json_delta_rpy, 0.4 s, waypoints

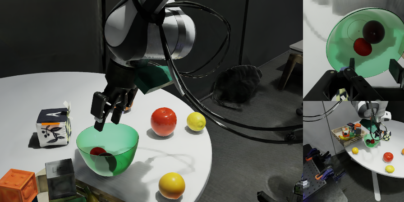R 657 -82 123, 27 15 -95, 8 98 17, 60. Camera 197 559 576, 42 -79 -45, -88 -47 0

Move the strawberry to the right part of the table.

{"arm": {"position": {"x": 4.6, "y": -4.4, "z": -6.0}, "rotation": {"roll": 1.7, "pitch": -0.6, "yaw": 0.9}}}
